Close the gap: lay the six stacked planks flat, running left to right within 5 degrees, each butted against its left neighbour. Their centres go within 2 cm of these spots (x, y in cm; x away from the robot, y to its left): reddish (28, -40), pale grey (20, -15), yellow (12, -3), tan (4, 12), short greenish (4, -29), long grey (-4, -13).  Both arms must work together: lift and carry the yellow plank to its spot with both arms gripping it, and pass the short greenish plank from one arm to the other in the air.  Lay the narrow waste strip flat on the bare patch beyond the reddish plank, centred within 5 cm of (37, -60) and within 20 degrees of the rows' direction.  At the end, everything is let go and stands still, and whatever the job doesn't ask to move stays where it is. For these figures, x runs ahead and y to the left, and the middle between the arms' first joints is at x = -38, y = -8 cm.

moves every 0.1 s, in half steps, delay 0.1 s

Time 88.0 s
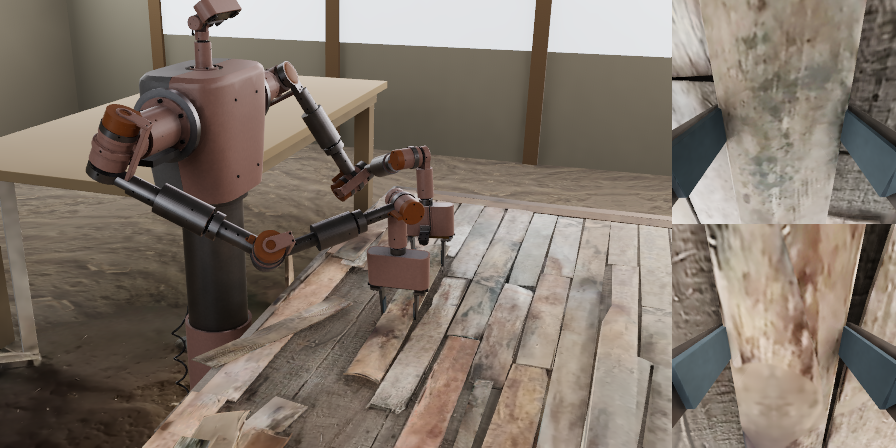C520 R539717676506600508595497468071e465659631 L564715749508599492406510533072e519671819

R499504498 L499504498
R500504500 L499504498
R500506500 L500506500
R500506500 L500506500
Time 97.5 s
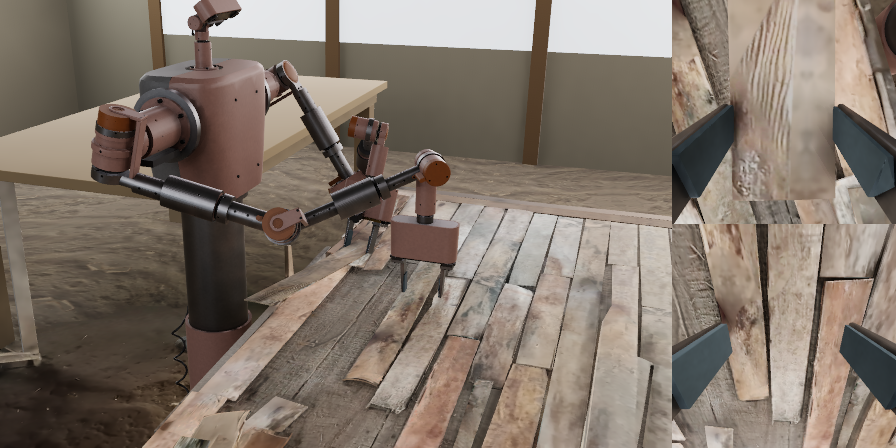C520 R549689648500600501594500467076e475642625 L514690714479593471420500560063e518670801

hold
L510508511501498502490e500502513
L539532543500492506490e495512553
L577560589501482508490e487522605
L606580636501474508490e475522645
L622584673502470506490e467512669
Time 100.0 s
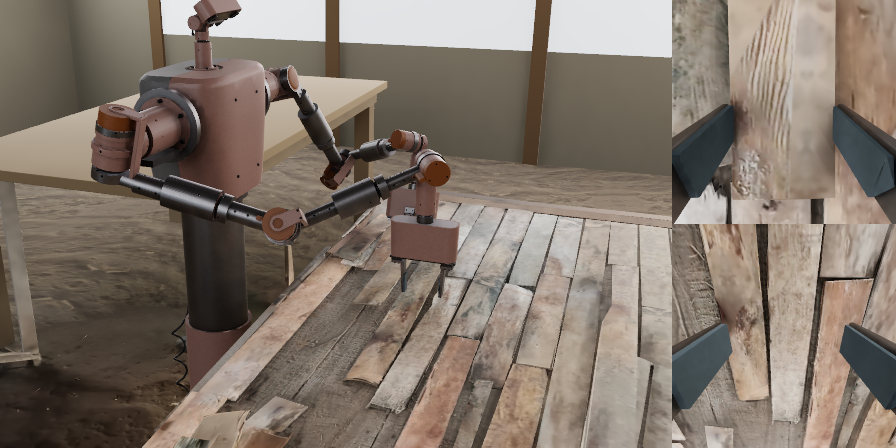C520 R549689648500600501594500467076e475642625 L551713772488593466406500534063e506670853

L498506501
L498506501
hold
L500504500
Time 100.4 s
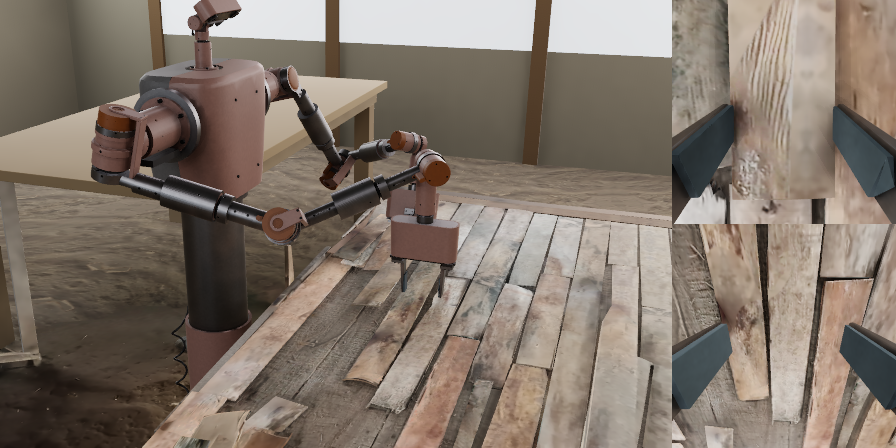C520 R549689648500600501594500467076e475642625 L551713772488593466406500534063e506671853

L500504500
L500506500
L500506500
L500506500
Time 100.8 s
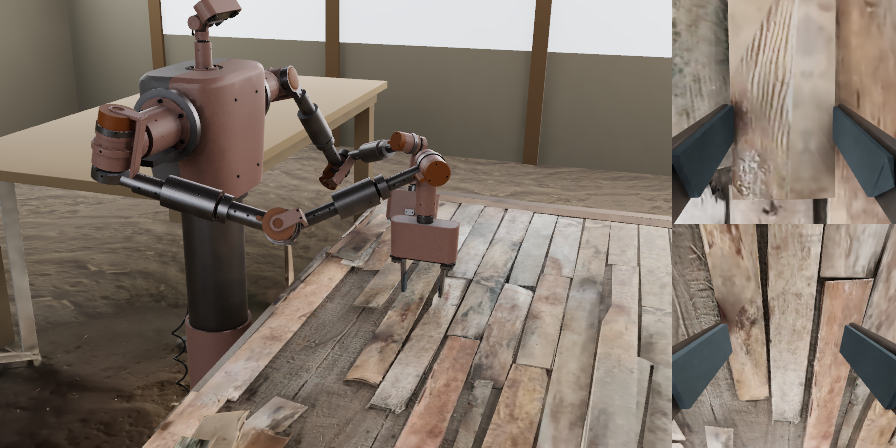C520 R549689648500600501594500467076e475642625 L551714772488593466406500534063e506671853

L500504500
L500504500
L498506501
L498506501
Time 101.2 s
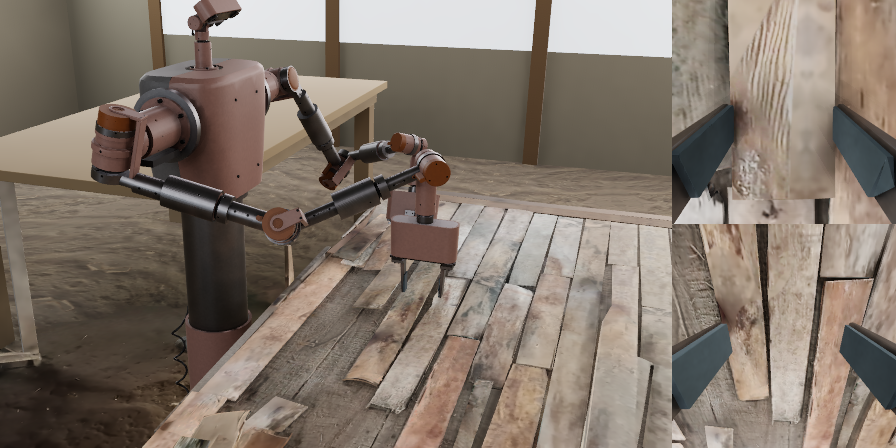C520 R549689648500600501594500467076e475642625 L551715772488593466406500534063e506671853

L500506500
L500506500
L500506500
L500504500
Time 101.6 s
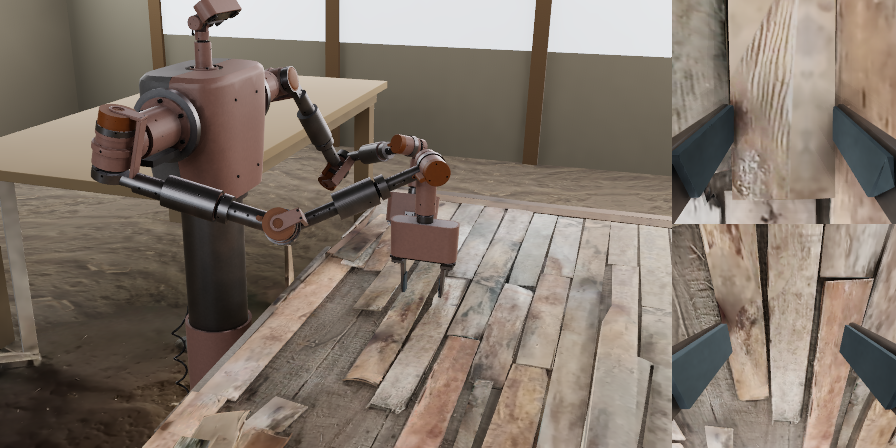C520 R549689648500600501594500467076e475642625 L551716772488593466406500534063e505671853

L500504500
L498506501
L498506501
L500504500
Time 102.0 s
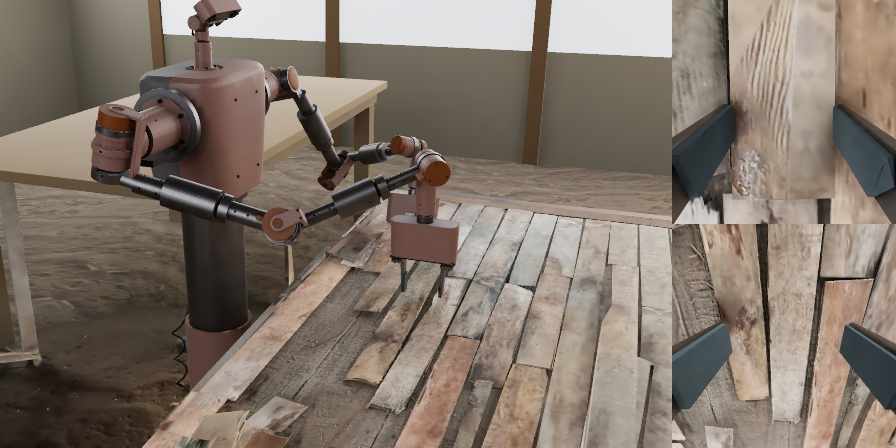C520 R549689648500600501594500467076e475642625 L551717772488593466406500534063e505671853

L500504500
L498506501
L498506501
L500504500
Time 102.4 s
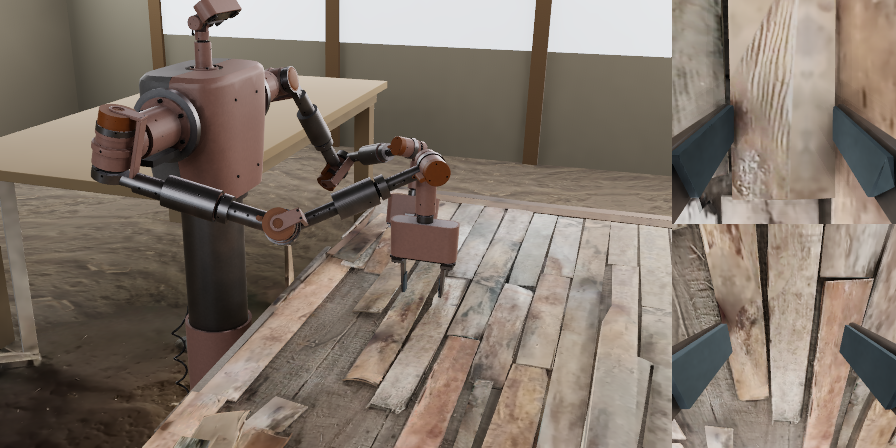C520 R549689648500600501594500467076e475642625 L551717772488593466406500534063e505672853

L500500500
hold
L500498500
hold
L502496506
L503494509
L501496508500500500514
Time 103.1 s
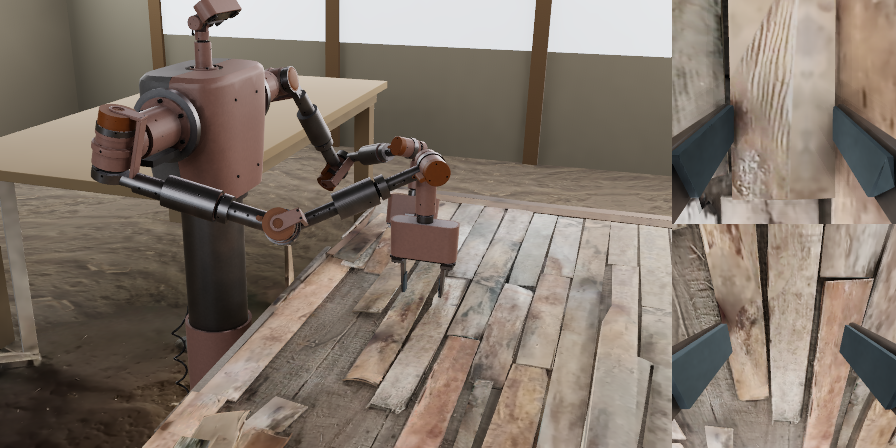C520 R549689648500600501594500467075e475642625 L551717772488593466406500534063e505671853

L499498504
hold
L500500500500500500489
L500500500500500500489
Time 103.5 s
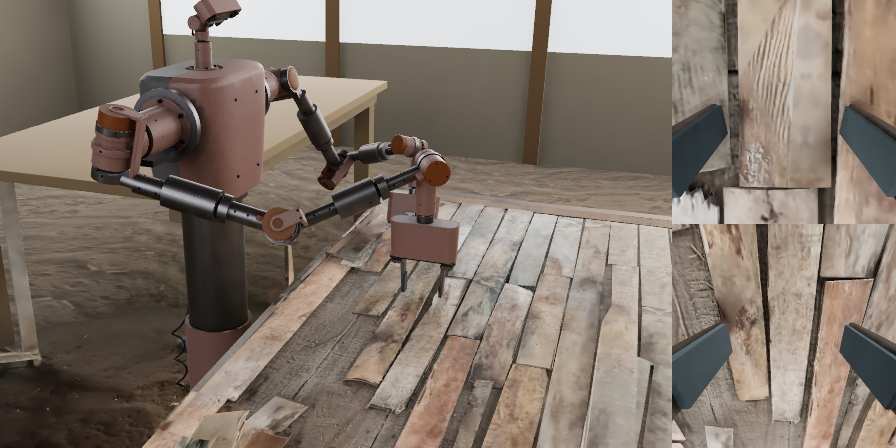C520 R549689648500600501594500467075e475642625 L551717773488593466406500534074e505671854

L500500500500500500495
hold
hold
hold
L500478500
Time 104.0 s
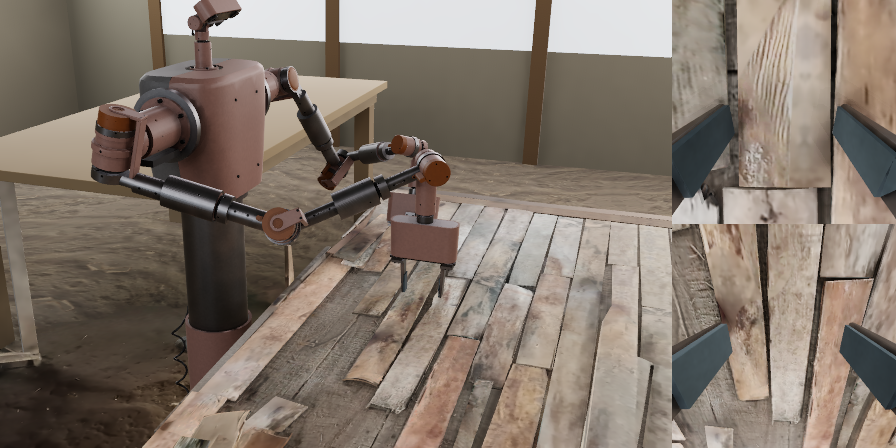C520 R549689648500600501594500467075e475642625 L551717773488593466406500534068e505671854

L500458500
L498440511
L494432525
L487432553504502501500
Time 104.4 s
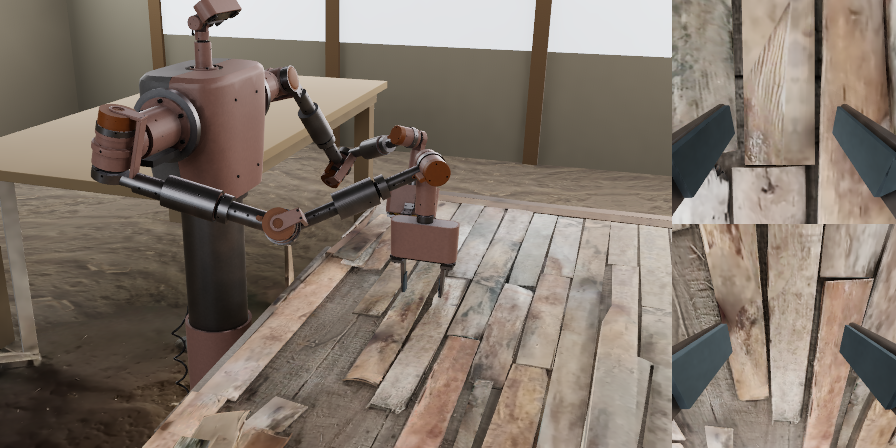C520 R549689648500600501594500467075e475642625 L550706776488593466406500534068e507667857

L481436577507502502500
L479440584506502500500
L480444581504502501500
L483454566
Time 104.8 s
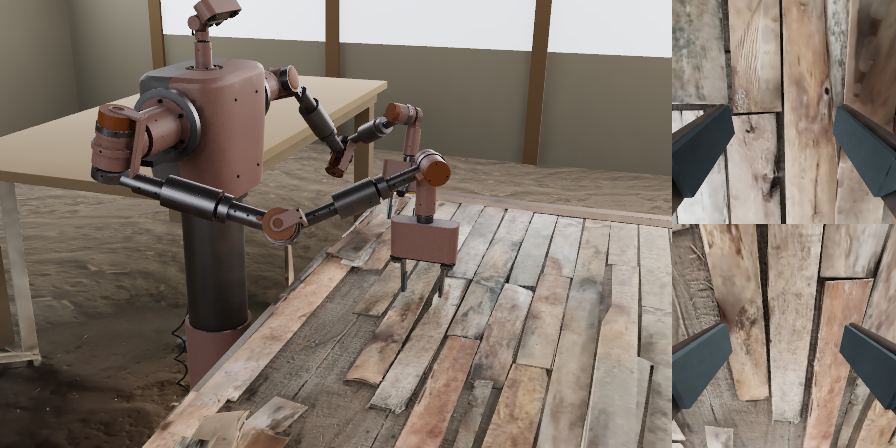C520 R549689648500600501594500467075e475642625 L546694791486594470407497536068e507661865

L487464552504500501500
L493482528
L499494509
hold
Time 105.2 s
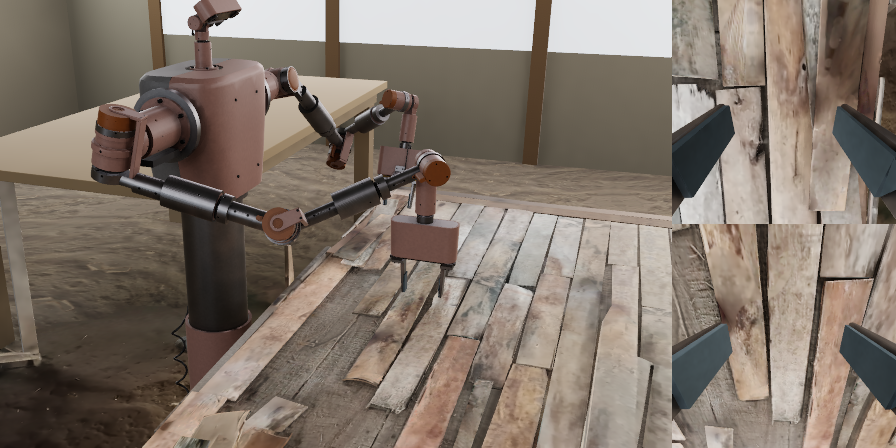C520 R549689648500600501594500467075e475642625 L545689798486595472407497535068e505657871

hold
L498504505e496498506
L493512517499498503500e483494519
L489522534499494504500e469488537
L483532553500490506500e455478552
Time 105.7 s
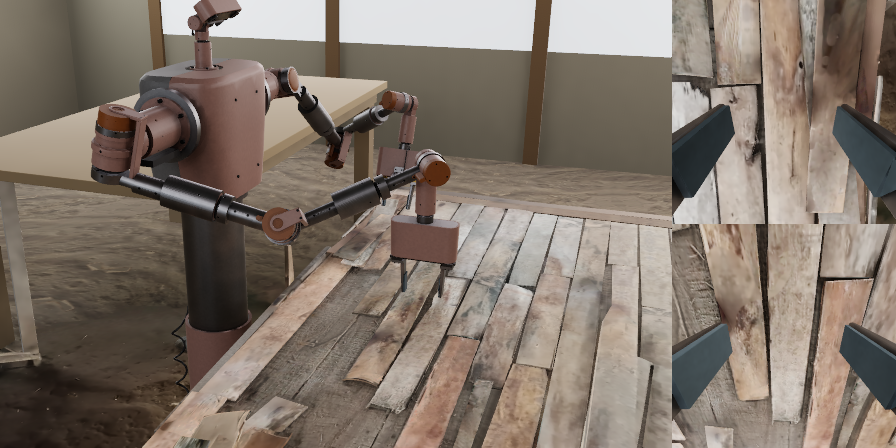C520 R549689648500600501594500467075e475642625 L544691800485595471406496535068e502656874

L479536567503490508500e446464564
L477538578505490507500e444450569
L479534584506490504500e443436571
L479530584507492502500e450422569
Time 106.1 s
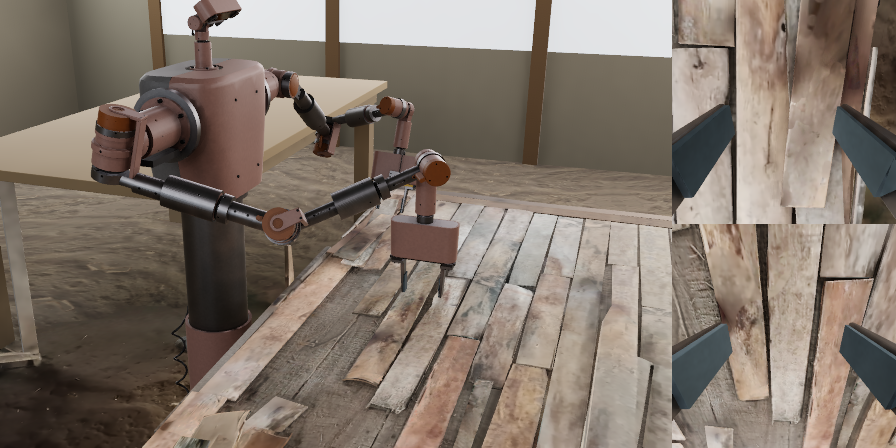C520 R549689648500600501594500467075e475642625 L540698813483594471405492529068e493648886

L483524578509496501500e460410561
L486518567508500499500e477404549
L491512552508504499500e490404538
L494510536506508500500e507408525
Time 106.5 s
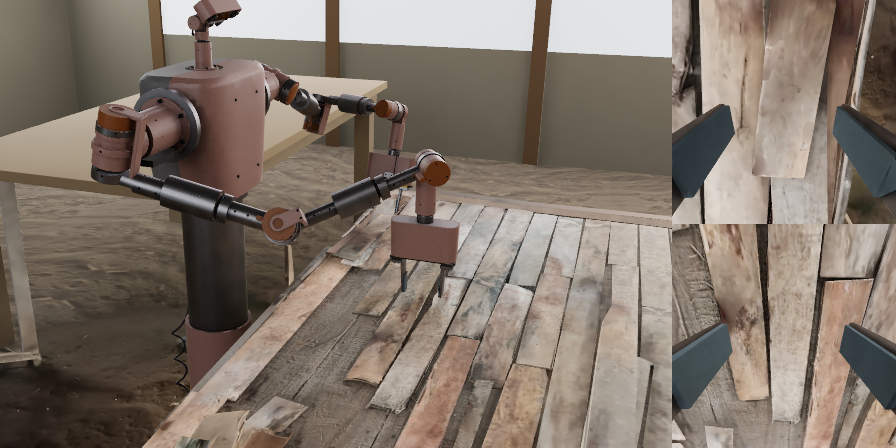C520 R549689648500600501594500467075e475642625 L537702827484596475404491527068e486631897

L497510520504510499500e515416514
L496512506504510499500e523428505
L496512495502512499500e529442498
L496510489500512500500e528456494
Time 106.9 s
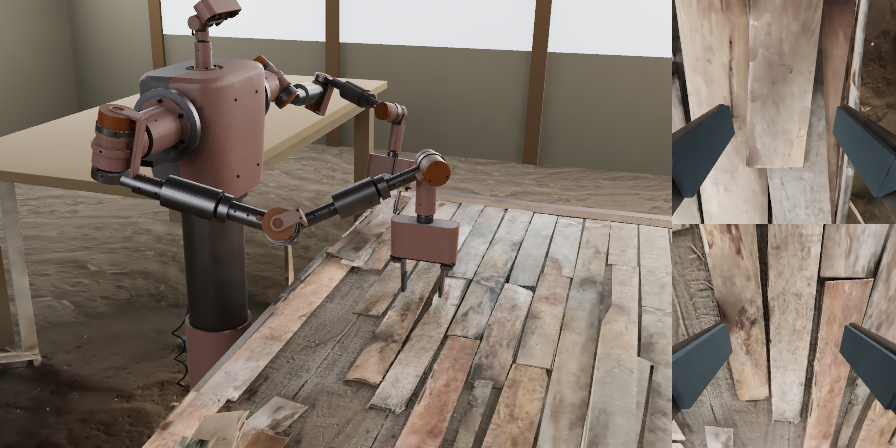C520 R549689648500600501594500467075e475642625 L536704829484596478406492534068e489616900

L495510487500508500500e523470494
L497506491e515484495
L499502496e506494498
hold
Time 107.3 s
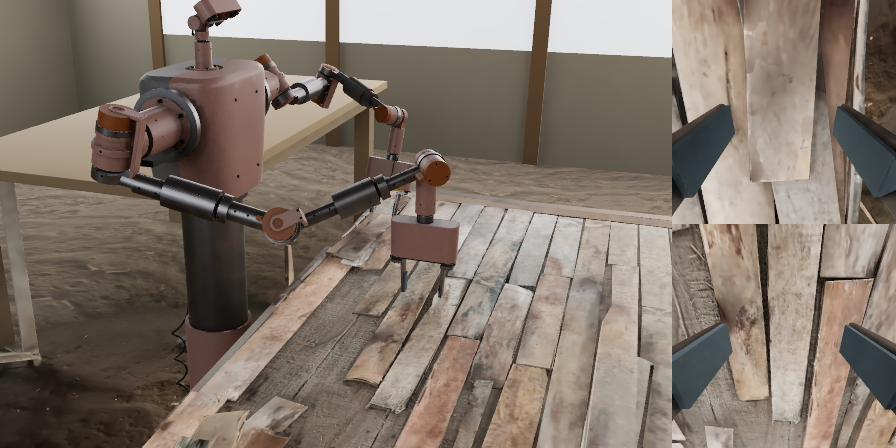C520 R549689648500600501594500467075e475642625 L536706827483596479408492538068e493610899

hold
hold
hold
L500510500500502500500e504498499
L500526500e511492496
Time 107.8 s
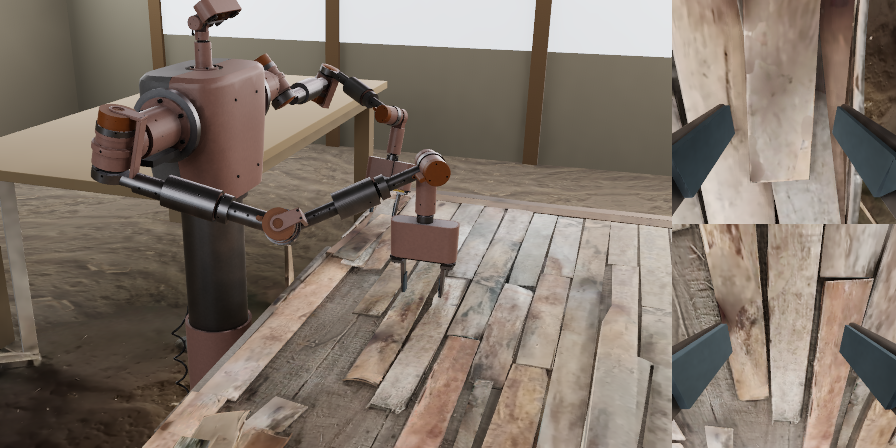C520 R549689648500600501594500467075e475642625 L536706827483596479408492538068e493610898

L500530500e513492495
L499516503e508496497
L498504501
hold
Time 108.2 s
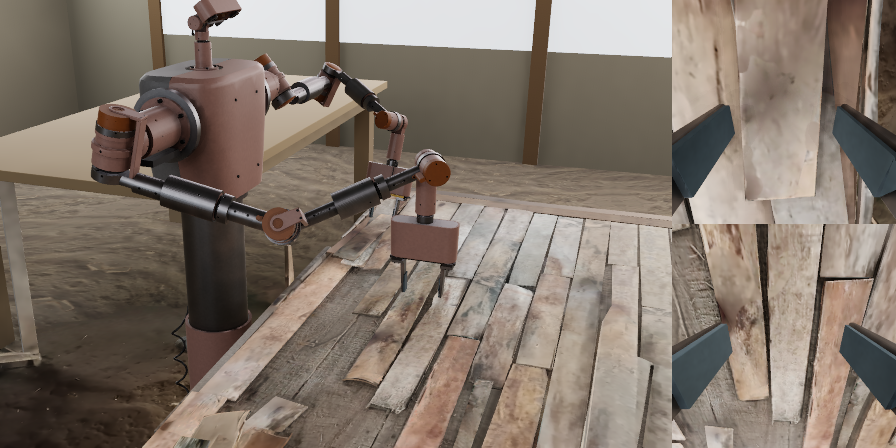C520 R549689648500600501594500467075e475642625 L536710827482596479408492539067e495609898

hold
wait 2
L500506500
L500512500
L501512502
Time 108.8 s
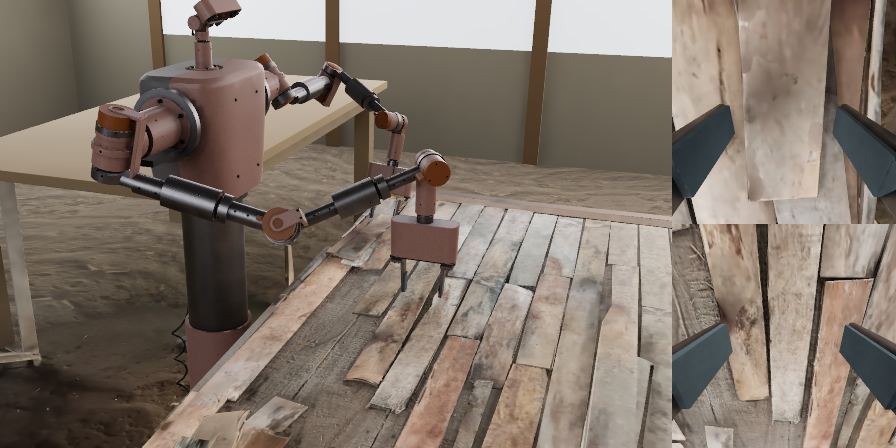C520 R549689648500600501594500467075e475642625 L536711827483596479408492539067e496608897

L501512502
L498510501
L498506501
hold
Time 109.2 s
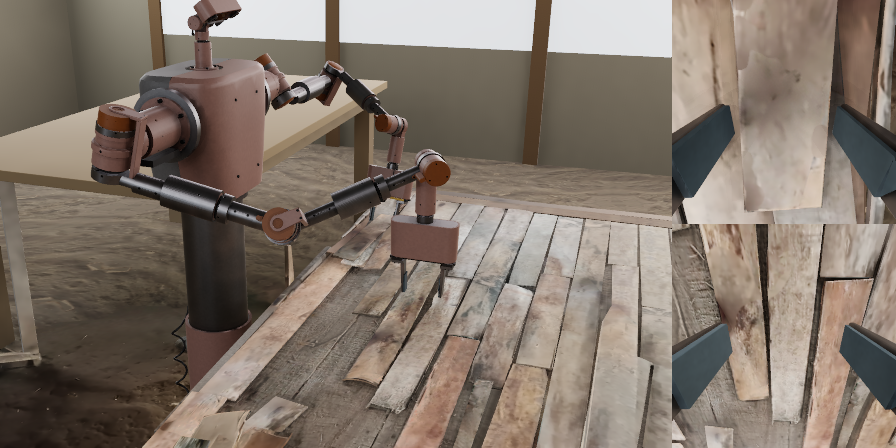C520 R549689648500600501594500467075e475642625 L536712827483596479408492539067e497608897

hold
L500500500500502500460
L500500500500502500460
L500500500500500500460
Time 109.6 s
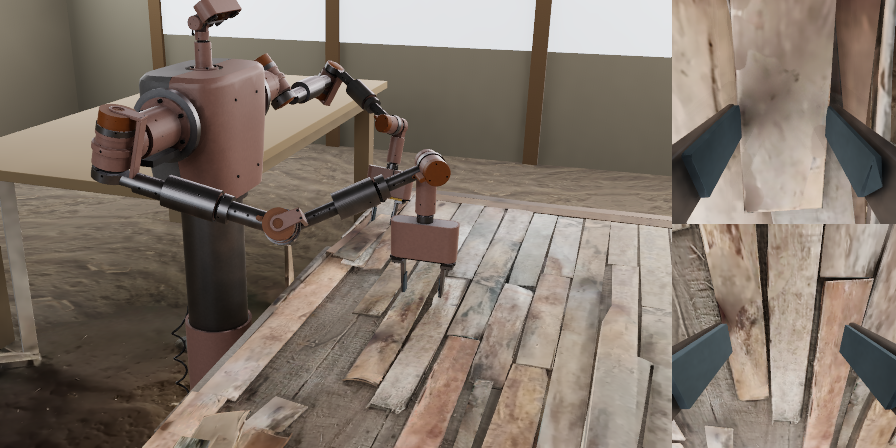C520 R549689648500600501594500467075e475642625 L536713827483596479408492539055e497608897

L500500500500500500460
L500500500500500500460
L500482500
L500464500
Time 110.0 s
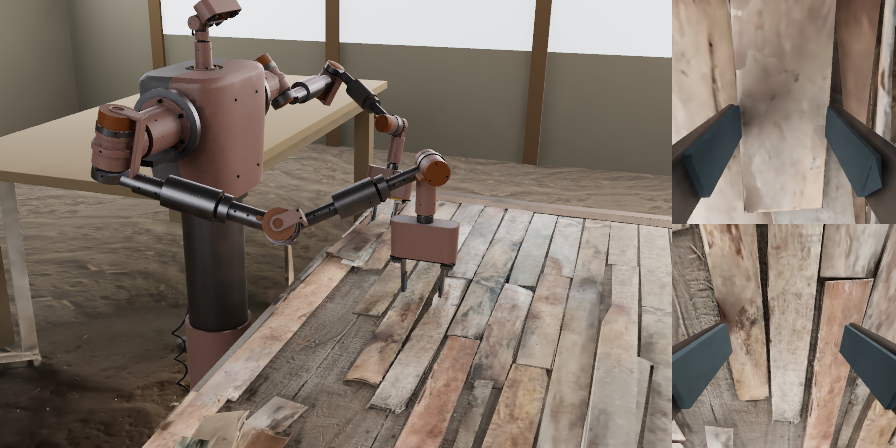C520 R549689648500600501594500467075e475642625 L536712827482596480408492539055e497608897

L502444482
L502434465
L502430453
L503430448499500496490
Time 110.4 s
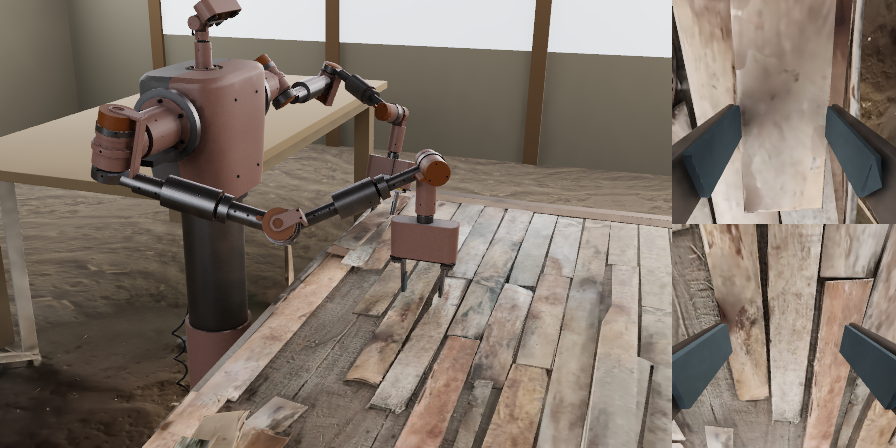C520 R549689648500600501594500467075e475642625 L536702823482596480408491539055e496607897

L502442457
L501454466
L502476482
L502492493
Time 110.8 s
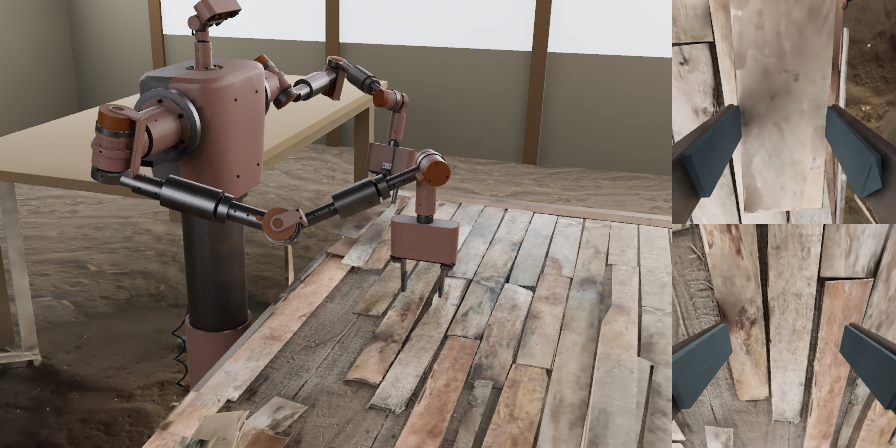C520 R549689648500600501594500467075e475642625 L536691816484596479408493539055e500603896

hold
hold
L502498499e504498499
L511496494e514484491
L524492483504498499490e531466480
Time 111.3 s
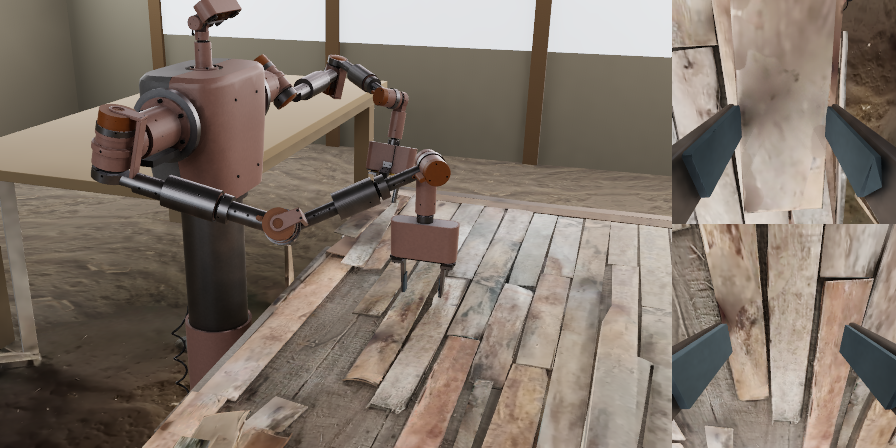C520 R549689648500600501594500467075e475642625 L536690815484596479408493539055e501601894

L537488472505496496490e549450465
L545486460507496495490e562438452
L551486448507496495490e573430436
L553486428506496494490e580424416
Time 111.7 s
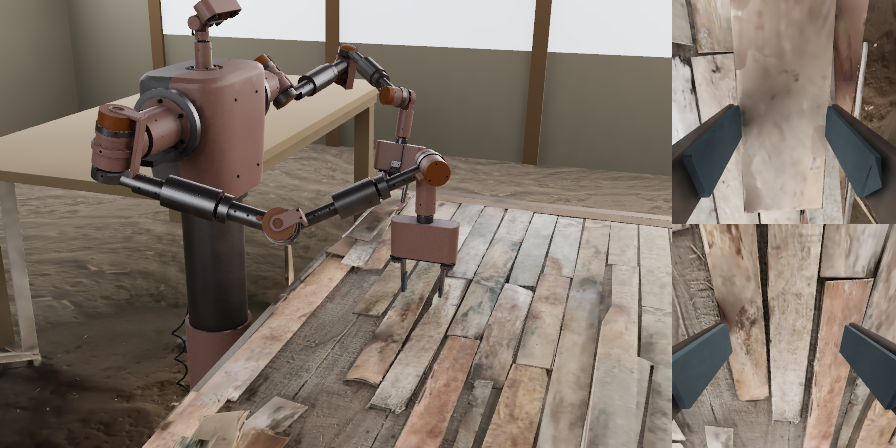C520 R549689648500600501594500467075e475642625 L544688808487597482407494536055e511591887

L551488412506496494490e583424398
L547492394506498494490e583428381
L540498375504500492490e579434364
L526504359500502494490e570442352
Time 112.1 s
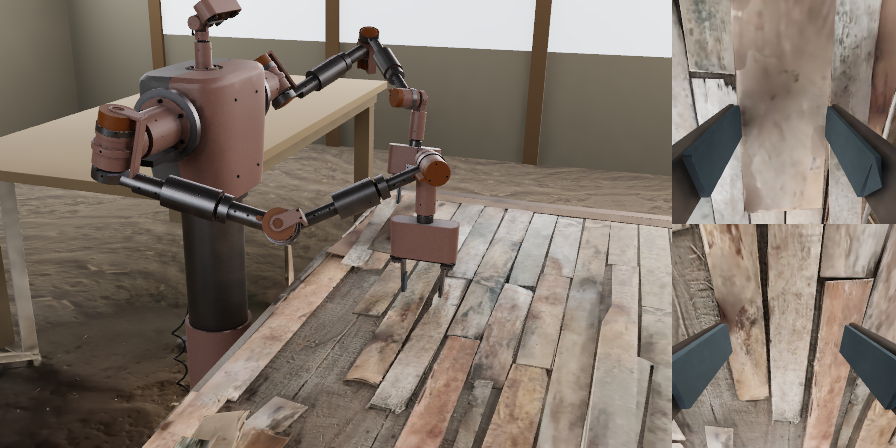C520 R549689648500600501594500467075e475642625 L554686789492598484405497532055e527576866

L511510347499502496490e560454341
L494518341499502496490e549466336
L476524339497502497490e536478334
L460528340496504499490e522488341
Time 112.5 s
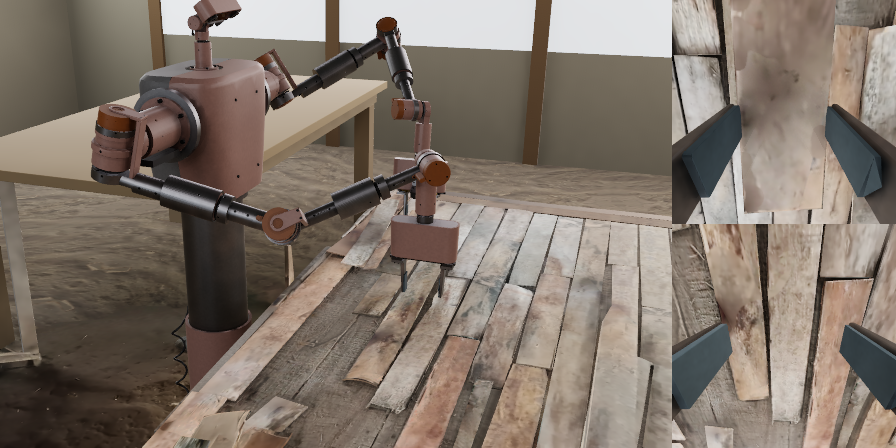C520 R549689648500600501594500467075e475642625 L554689753495598482405501531055e538568831

L448530349494506502490e510496350
L439530365492506503490e501502366
L437528384494504502490e495506385
L443526406494504502490e492510405
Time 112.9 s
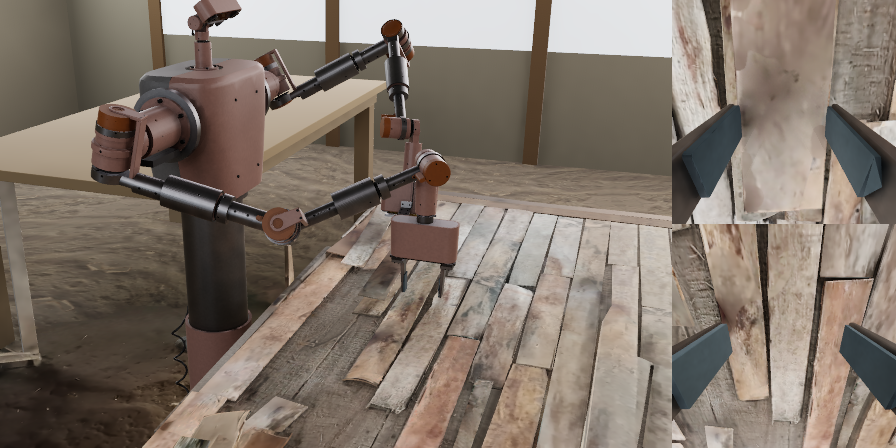C520 R549689648500600501594500467075e475642625 L544694728493597478406500533055e540567807

L454520430e492508431
L471512461499500503490e494506460
L488504485e496502484
hold
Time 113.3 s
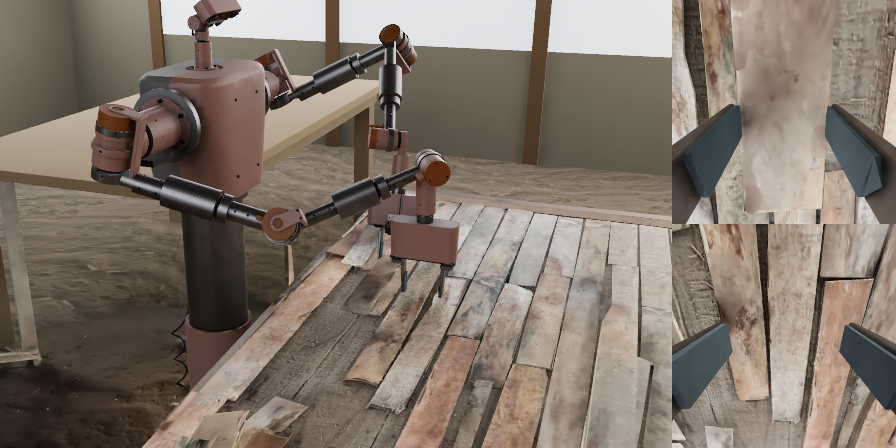C520 R549689648500600501594500467075e475642625 L536697716491597476406499533055e539569794

hold
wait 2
R493500511e498506505
R472500542499502498500e491520503
R443504578499504496500e480538499
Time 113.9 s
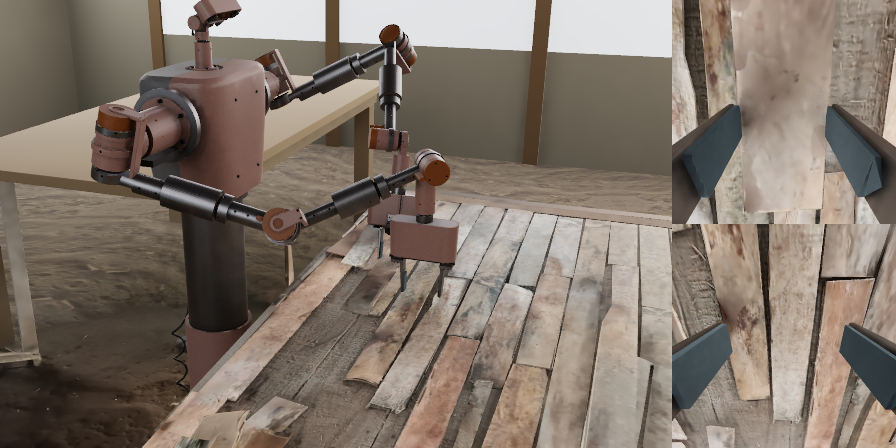C520 R547688651501600501593500464075e474644625 L536697716491597476406499533055e539569794

R411514600e473550497
R388522602499494503500e471552497
R386524585499492504500e473544497
R419518552499492503500e482530496
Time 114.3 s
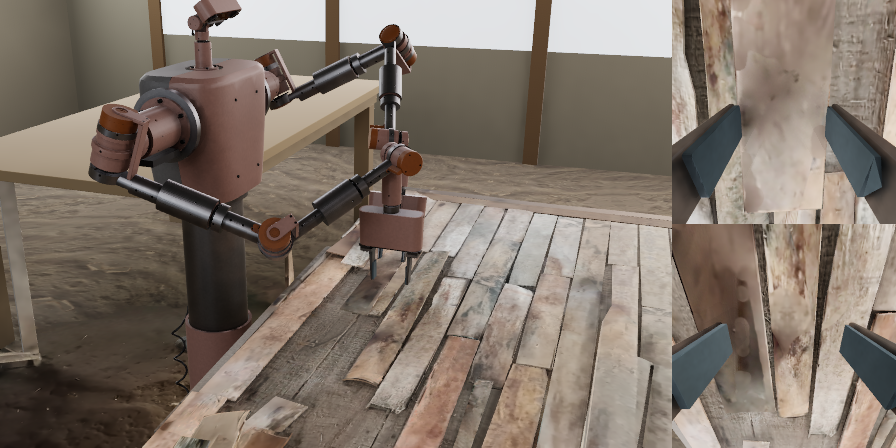C520 R530690669501600501593500464075e470651625 L536697716491597476406499533055e539569794

R465510521e491514499
R491504505
hold
hold
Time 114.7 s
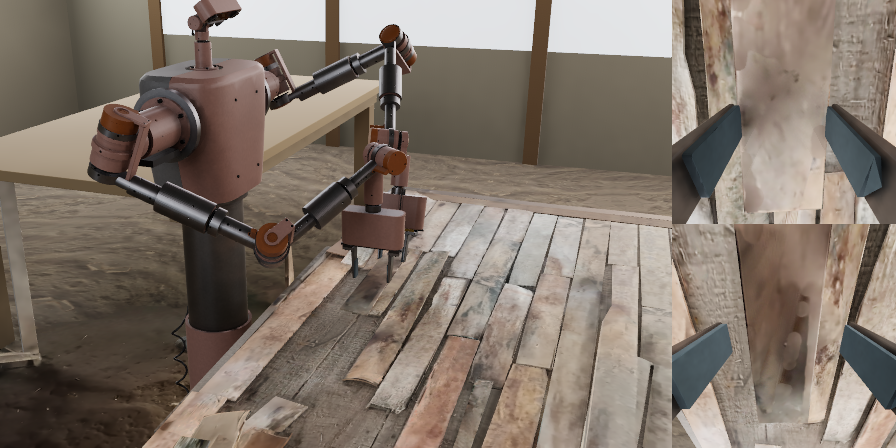C520 R522692674500600501595500467075e468655625 L536697716491597476406499533055e539569794

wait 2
R498510501
R496520501
R498516501
R498514501
R500514500
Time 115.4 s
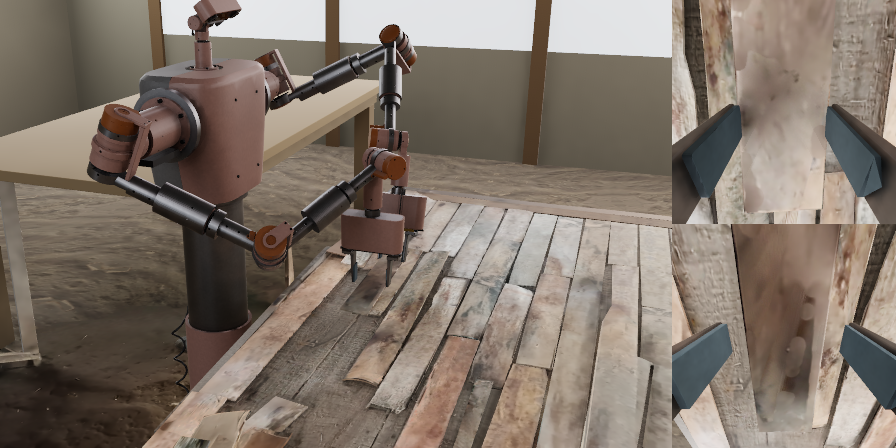C520 R522695675500600501594500467075e467656625 L536697716491597476406499533055e539569794

R499514498
R499514498e491514510
R500508500e491514512
R499508503
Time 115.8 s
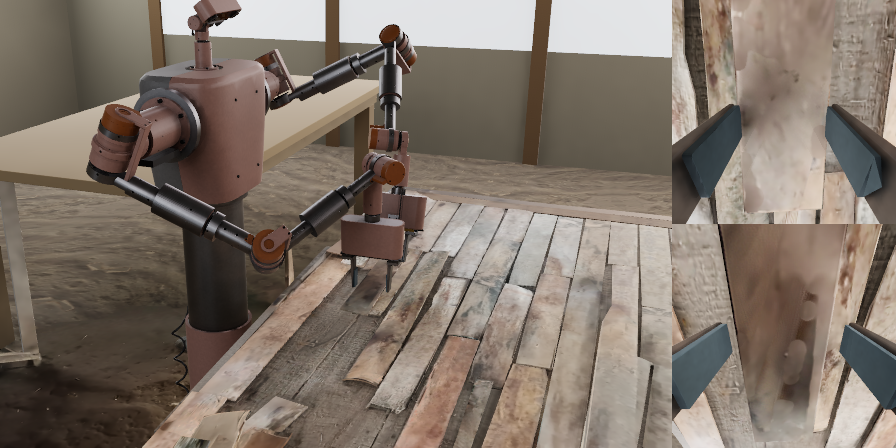C520 R522698674500600500594500467075e465658625 L536697716491597476406499533055e539569794

R499512503
R500508500
R500504500503500501460
R500500500503500501460
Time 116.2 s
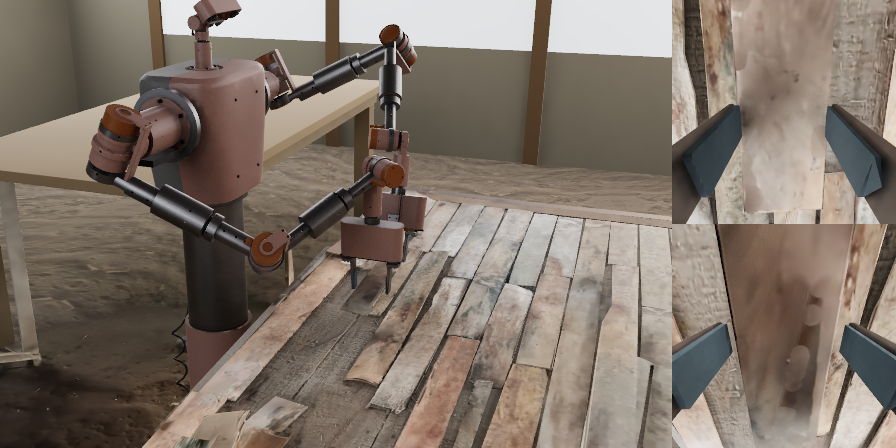C520 R522699674500600501594500467059e465659626 L536697716491597476406499533055e539569794

R500500500500500500460
R498500501500500500460
R500500500500500500460
hold
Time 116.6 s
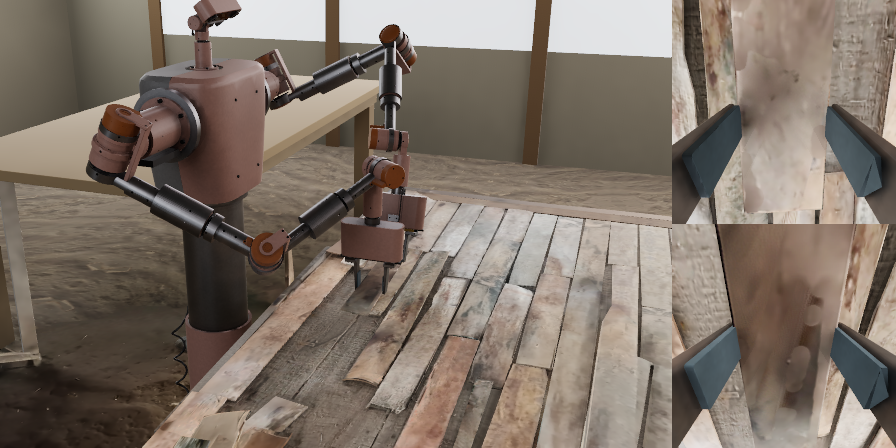C520 R522699674500600501594500467059e465659626 L536697716491597476406499533055e539569794

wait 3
L500500500500500500514
L500500500500500500512
L500500500500500500508
hold
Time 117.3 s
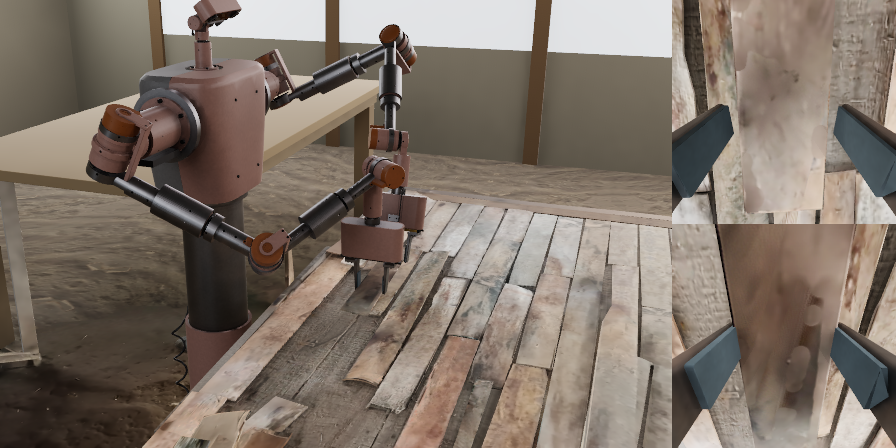C520 R522699674500600501594500467059e465659626 L536697716491597476406499533068e539568794

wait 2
L500480500
L500458500
L501440508
L500434519
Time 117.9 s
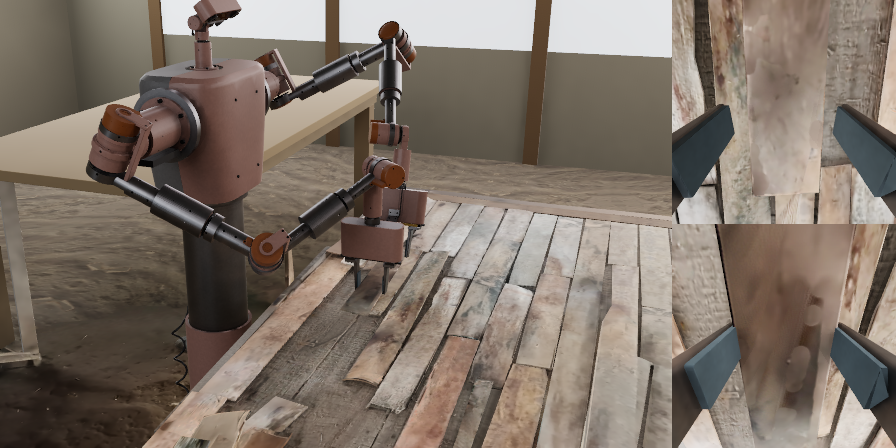C520 R522699674500600501594500467059e465659626 L537691717491597476406499533068e538565798

L499438545502500499505
L498446566504498499505
L500458564
L499466551
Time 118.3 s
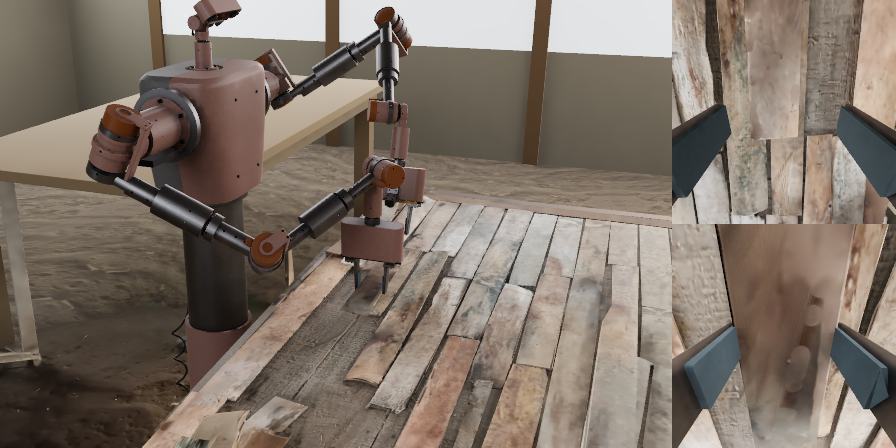C520 R522699674500600501594500467059e465659626 L536681725491597477406499533072e536558806

L499482526
L501494508
hold
hold
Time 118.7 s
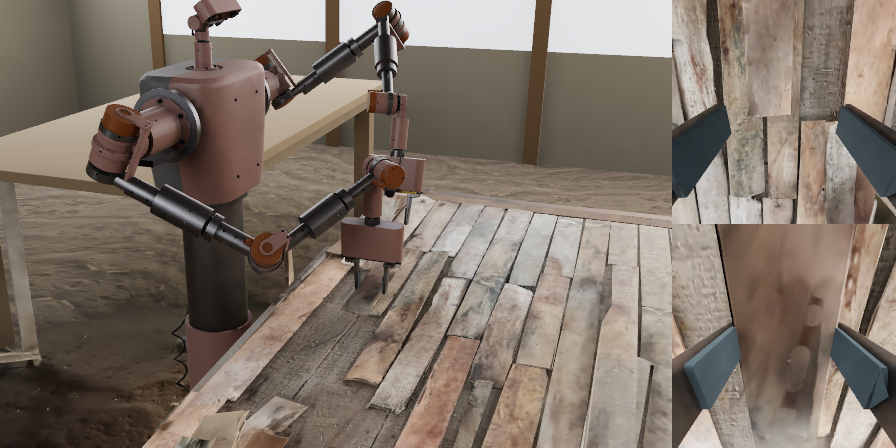C520 R522699674500600501594500467059e464659625 L536677730492597477405499532072e535555812

R499504485e497502486
R498518446499502498490e485510446
R488534394498502494490e465516398
R469548354496502495490e442518357
R444558333e424512340
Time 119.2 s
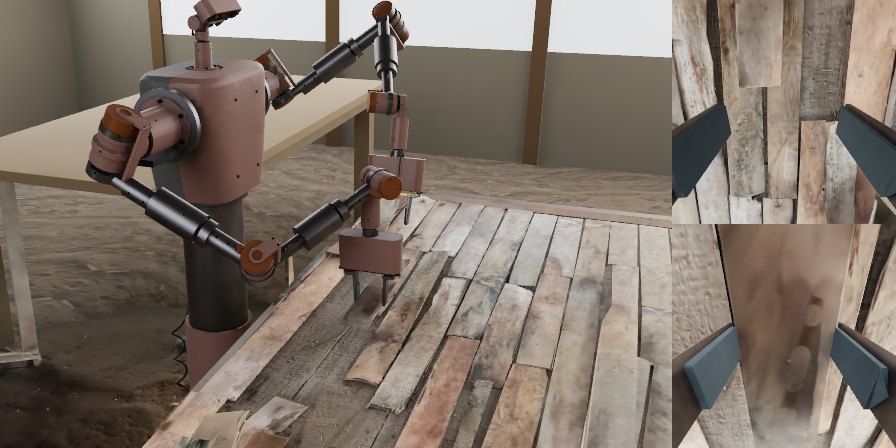C520 R520704660502600501594498466059e460661612 L536677730492597477405500532072e535555812

R422558337496502501490e407504342
R408552355496500506490e401496361
R413540387496500506490e415492392
R439526431e440492434
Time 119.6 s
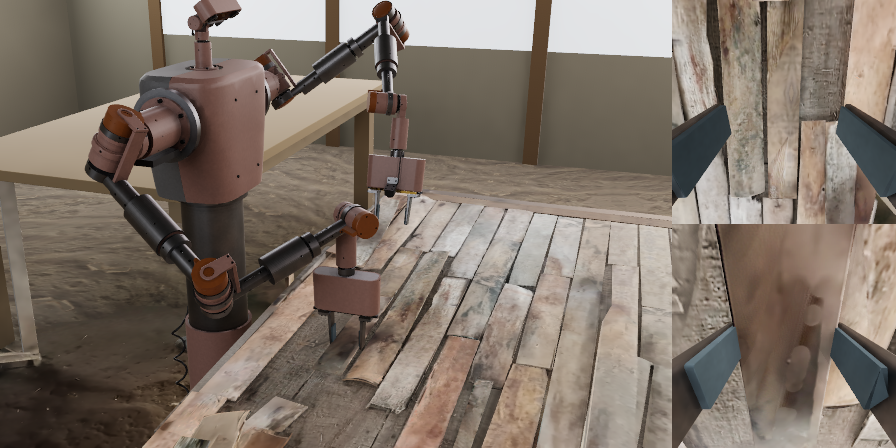C520 R505714630501600499594499466059e444662584 L536677730492597477405500532072e535555812

R473512472e473496473
R494504494
hold
hold
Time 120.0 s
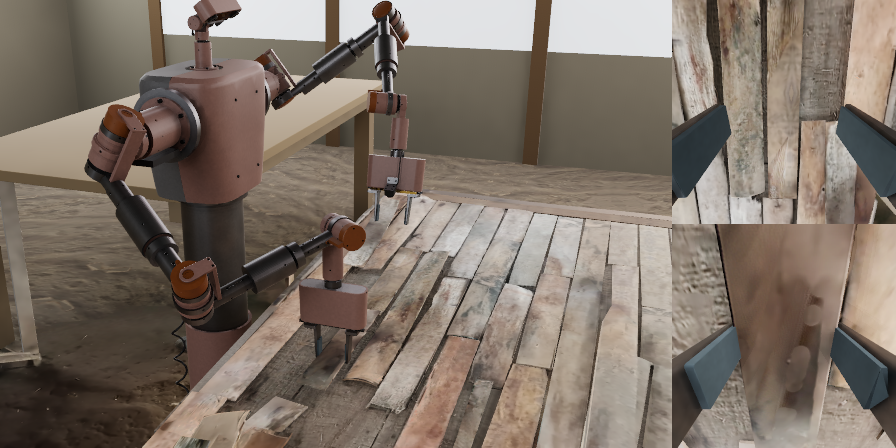C520 R500716624500600498594499465059e437662577 L536677730492597477405500532072e535555812

hold
R497502503501500502490
R496504506
R497510503e492522520
R496514501e488528521
R499510503
R499508503
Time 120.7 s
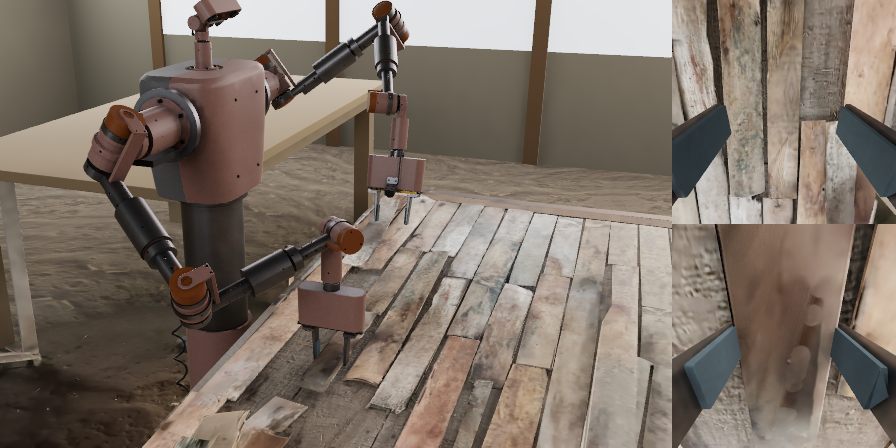C520 R499719625499600498594500466059e436665579 L536677730492597477405500532072e535555812

R500508500
R500508500
R500508500e496512512
R500508500e494514513
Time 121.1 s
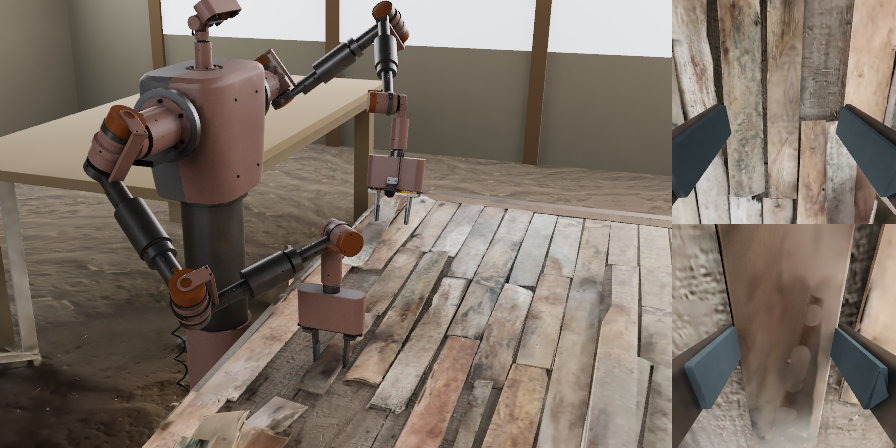C520 R499720625500600498594500466059e435666580 L536677730492597477405500532072e535555812

R500508500
R500500500
R500500500
R499500498
